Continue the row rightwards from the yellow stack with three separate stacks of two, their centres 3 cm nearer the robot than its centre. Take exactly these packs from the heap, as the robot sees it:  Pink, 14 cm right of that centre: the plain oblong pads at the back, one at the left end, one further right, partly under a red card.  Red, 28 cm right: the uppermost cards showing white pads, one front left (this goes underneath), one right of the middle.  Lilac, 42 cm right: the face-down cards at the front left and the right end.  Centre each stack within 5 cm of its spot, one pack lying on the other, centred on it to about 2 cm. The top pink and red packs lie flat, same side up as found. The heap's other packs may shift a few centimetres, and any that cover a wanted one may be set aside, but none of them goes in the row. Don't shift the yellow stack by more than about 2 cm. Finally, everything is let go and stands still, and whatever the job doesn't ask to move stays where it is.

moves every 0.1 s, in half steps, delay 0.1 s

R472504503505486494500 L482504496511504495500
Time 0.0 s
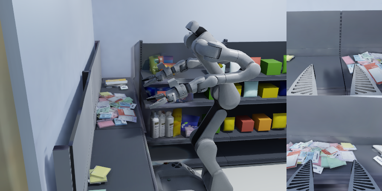C520 R498670783409540492490498599119e656616771 L508661649406533490489501599119e671613665

R443508506509472487500 L464506494519508492500
R424500500509466487495 L450498495521510492493
R418494497509466489500 L448496494523510492493
R416496499511466489495 L448494496523508494493
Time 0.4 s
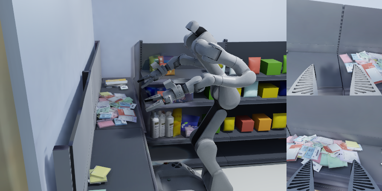C520 R489674784417550478472495596116e642636785 L502664647409540499494489599113e664625662

R417498503513464489500e335574645 L446492496523508494500e400602457
R419498507513464489495e338534643 L448494494523510492495e393590446
R420500512513466487500 L449496492519510492500
R424500514513466487500 L451496493519508494495
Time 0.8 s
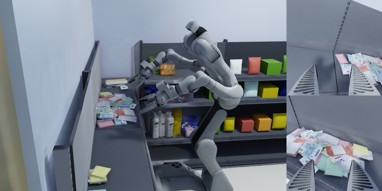C520 R474676784430560463448492585110e612649812 L494665646412546512499473596105e645644654

R426500516513466487500 L454494493519508496500
R432502515513466487494 L454496495519510494495e442498407
R433498521513466487494 L457504489519508492500e453480394
R439498524513466487495 L455510485519508490494
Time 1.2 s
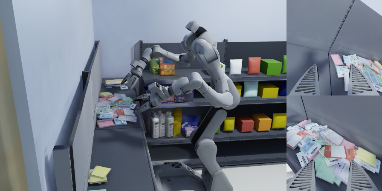C520 R462678786448571452428493569104e585642831 L485665647415547524503459591098e629650641

R441494528515468490500 L453510489521510488500
R444492532515468492500 L450510499523510488494e434472420
R444488538515468494500 L448514496523510488500
R443486546516468502500e416434513 L448516498511502487500
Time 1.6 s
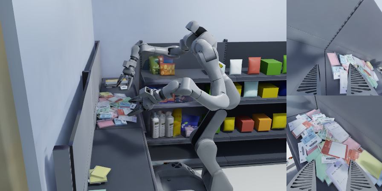C520 R455684790472581449411498546101e563627839 L475669647423549540505442581088e616645624

R438480554517468510500e426450500 L449514505497498488500e445474454
R452484557517466508500 L453514511485494486500e459462449
R462488554517466508500 L455518503479488486500
R475492550515466508500 L455516507477486487500
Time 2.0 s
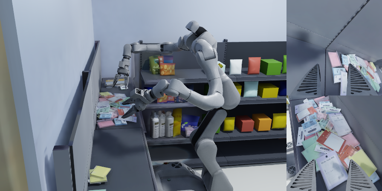C520 R448686801482587454403492522101e550619839 L466675649428560533495447585088e604640615

R488500553515466506500 L454514515477486487500e438456457
R485488565517466508500 L456510517479488488500e432446454
R481482566517466510500 L459510508477488489500
R477480562515468510500 L461506508481490492500
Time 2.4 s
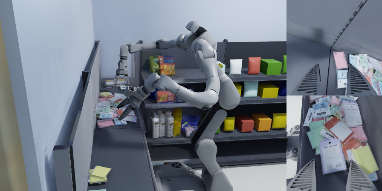C520 R451692810493592461400492499101e543613838 L460680653432571519484461591088e593633609

R480482558515468510500 L464500514487492495500e427402448
R476478532509480509500 L470498503487492495500e432376442
R481478508501494506500 L469492487486492497500
R496494500 L467484488488492499500
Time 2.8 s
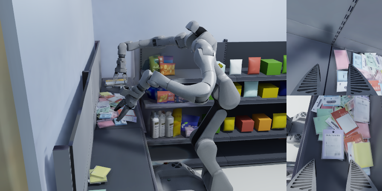C520 R448691819495594467403488481101e537607837 L456685658437577509478471593088e578618602

L468484497490494501500e433406485
Re498482504 L463472490490494503500
Re498480504 L460466494492494503500
R484480500 L462468498494494503500
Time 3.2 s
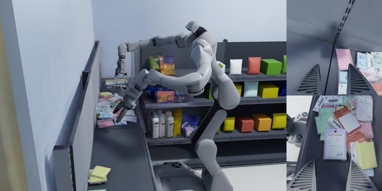C520 R449692820496595468402489481101e537606838 L455690659441581502474479594088e566602600

R498496500 L458462497493494505500
R506506501 L460468502494494503500
R504504500 L455466505494494503500
L453466509493496505500
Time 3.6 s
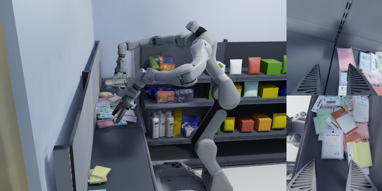C520 R448690820495594468403488481101e537604838 L453692659444583496470484594088e553590603

Re496482502 L454470513492496503500
Re498482502 L462486516490494497500e417424559
R486484500 L449478521488494499500
L445482526486494498500
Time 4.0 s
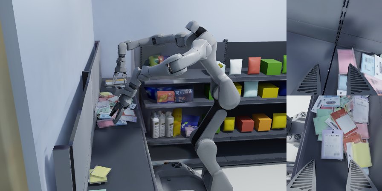C520 R447689819494594467403487481101e537602838 L448692661448584487465493593088e537577614

R508508503 L455498529485494494500
R506506503 L465492522490496499500
L481488512e482478532
L496496502
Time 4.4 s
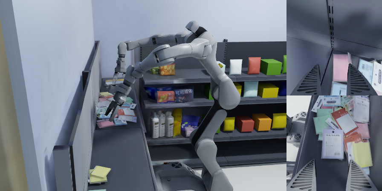C520 R448690819495594467403488481101e537602838 L443693665451585479462500592088e526570627

L496494502
L498496502
hold
hold
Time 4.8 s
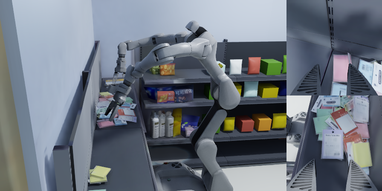C520 R448690819495594467403488481101e536602838 L442692665450584479462500592088e526569628

R496522502500500498500 L500520500500502500500
R491544505500500496500 L500540498500504500500
R496552500 L500548498
R502550496 L500542502e483502530
R504544496 L497532512e479492542
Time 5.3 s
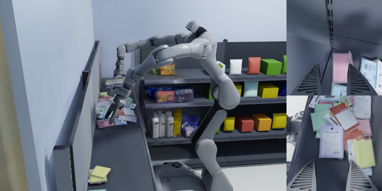C520 R446697820495594467402489481101e533605835 L443699665451585480463500593088e525572630

R506538499 L484510522
R506530497 L483504528
R506524497e496496498 L491508527
R507518493e500490502 L495508524e483484544
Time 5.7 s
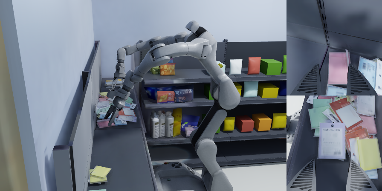C520 R448704820496594467402490481101e532608833 L440702669450584480463500593088e521571637

R489496487 L496506520e485478547
R498498480 L484492516
R504504478 L491498505
R506504481 L500508498
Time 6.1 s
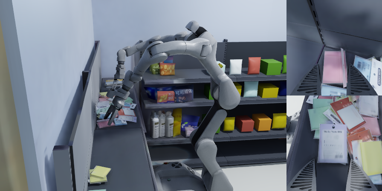C520 R448705816496594467402489481101e533606834 L439703672450584480463500593088e519569643

R506502481 L502514498e494492521
R505502487 L502516498e493492523
R503502492 L494502503
L496500500
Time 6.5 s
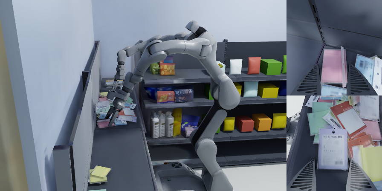C520 R448705812496594467402489481101e535605836 L439705672450584480463500593088e518569646

L498504498
R502502504502500500495e496488502 L500504498500500500495
R502502504502500500495e496488502 L502504498500500500495
R488488497500500502492 L504504498500500500492
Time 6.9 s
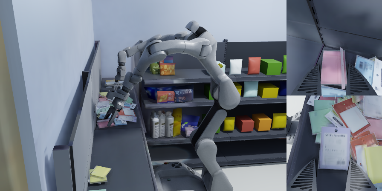C520 R449705813496595468402490481096e535604836 L439705672450584480463500593083e518569646

R498498498500500500492 L504504498500502498492
R506506503500500498492 L502504498500502500492
R504504502500500498492 L500502498498500500492
R504502500500500500492 L498500500500500500492e499496508
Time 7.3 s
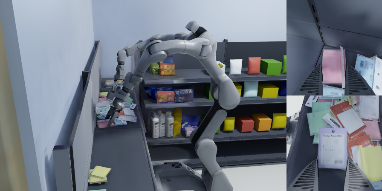C520 R448705813496595468402489481086e534604836 L439705672450584480464500593073e518569646

R502502500500498500492 L500500502500500500495
R502502502500500500495 L500498500500500500495
R500502500500500500495 L500500500500500500506
R502502500500500500506
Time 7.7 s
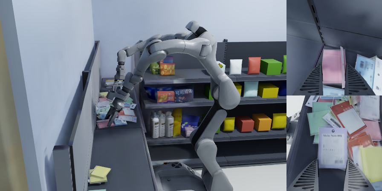C520 R448705813496594467403489481085e534604836 L439705672450584480463500593073e518568647

hold
hold
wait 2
R506498501 L500494500
R510494501 L500488500
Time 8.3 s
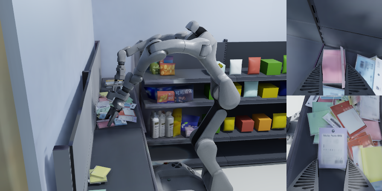C520 R449705812496594467402489481085e535603837 L439705672450584480463500593073e518567647

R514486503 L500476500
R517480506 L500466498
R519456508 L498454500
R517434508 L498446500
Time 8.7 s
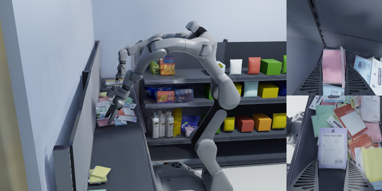C520 R452702813496594467403490480085e538602839 L440701672450584480464500593073e519565646

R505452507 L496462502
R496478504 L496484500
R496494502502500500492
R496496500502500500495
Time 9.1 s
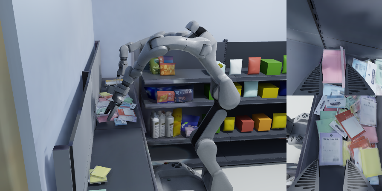C520 R454695814497595468402490481078e541599841 L439695672450584480463500593073e520561644

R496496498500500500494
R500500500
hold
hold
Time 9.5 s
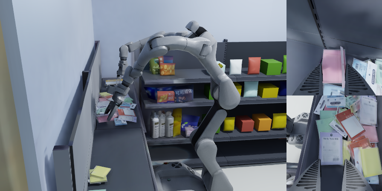C520 R454695814497595468402490481071e541599841 L439695672450584480463500593073e520561644

hold
R503500494498500496525
R503500490497500494525
R503502486495498491514
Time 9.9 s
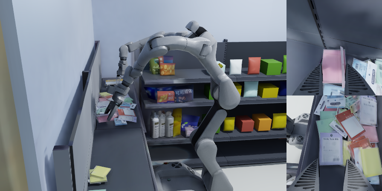C520 R454695813498594467402491481086e540599841 L439695672450584480463500593073e520561644

R505504487495498491500
R505504487495498491500
R505502490497498494500
R503504490498498496500e483490490
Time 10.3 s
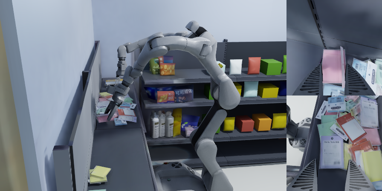C520 R455695811503593464402496480093e536600838 L439695672450584480463500593073e520561644

R503504488496500496500e485488492
R489490487496500498500
R495496489
R505504490498498496500
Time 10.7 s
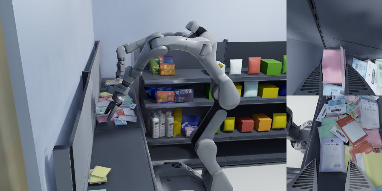C520 R455695809506592462402498480093e533599836 L439695672450584480463500593073e520561644

R509504489499498494500
R509506489499498494500
R505506492
R505508492e494488499
